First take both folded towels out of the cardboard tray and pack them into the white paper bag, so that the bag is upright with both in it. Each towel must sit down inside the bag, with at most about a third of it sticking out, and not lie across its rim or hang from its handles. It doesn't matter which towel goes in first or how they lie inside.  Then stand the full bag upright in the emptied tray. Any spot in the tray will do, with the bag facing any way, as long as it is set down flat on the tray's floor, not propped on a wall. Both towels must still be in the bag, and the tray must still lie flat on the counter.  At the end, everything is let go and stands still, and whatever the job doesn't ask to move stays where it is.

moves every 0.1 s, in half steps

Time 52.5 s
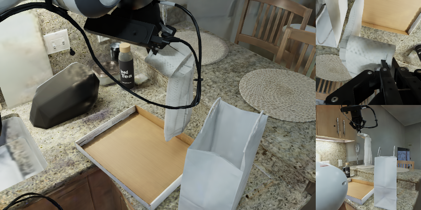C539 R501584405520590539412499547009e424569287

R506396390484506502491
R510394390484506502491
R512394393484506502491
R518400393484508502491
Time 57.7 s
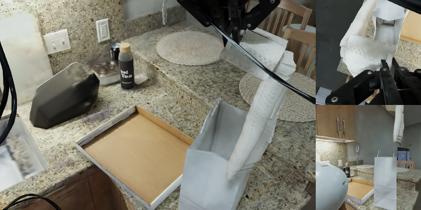C539 R530551348531592525415515550009e434567286

hold
hold
hold
hold
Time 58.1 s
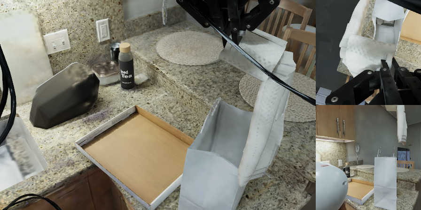C539 R530551348530592525415515550009e433567285

hold
hold
hold
hold
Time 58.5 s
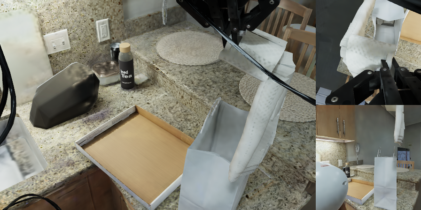C539 R530551348530592525415515550009e433567285

hold
hold
hold
hold
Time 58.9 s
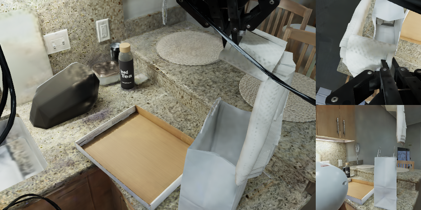C539 R530551348530592525415515550009e433567285

hold
hold
hold
hold
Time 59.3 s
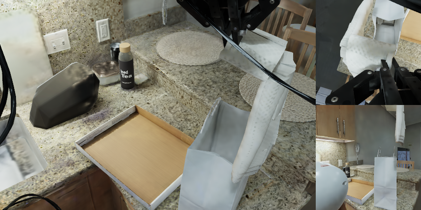C539 R530551348531592525415515550009e433567285

hold
hold
hold
hold
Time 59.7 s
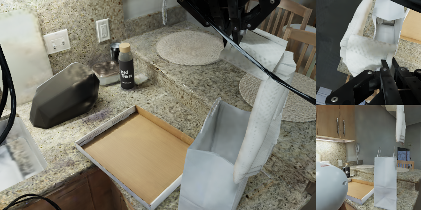C539 R530551348531592525415515550009e433567285

hold
R493500509507500511491
R484502519512500519491
R477502526517500530491
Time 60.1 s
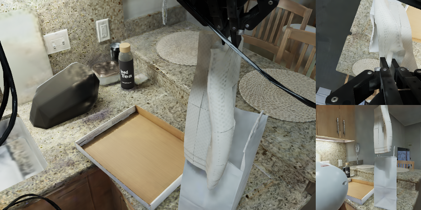C539 R529552349528592528415511551009e434567285

R473502530521498536491
R471496529520498538491
R471492529520498538491
R478490522515498530491
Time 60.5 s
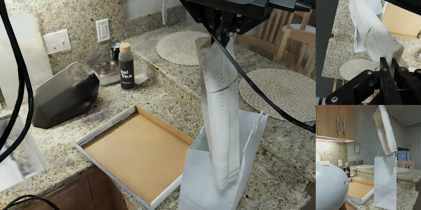C539 R526553354514592537414492551009e437566286

R478488520513498527491
R476488520513498527491
R474488518514498525491
R481488512510496521491
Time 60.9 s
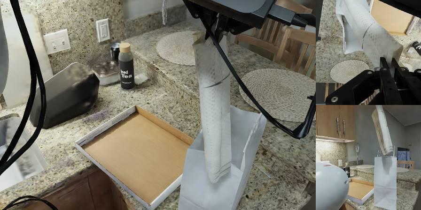C539 R524553357504590542416480550009e440565287

R481488510508496519491
R479488512510496521491
R479488514512498523491
R479488514510498521491
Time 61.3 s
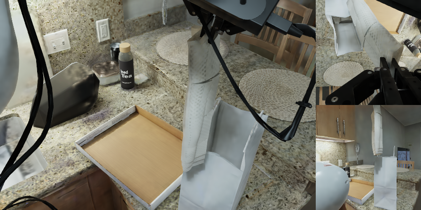C539 R523553358498589546417473549009e441565287

R483488508508496517491
R485488505505496513491
R488488501503496508491
R488488499503496508491
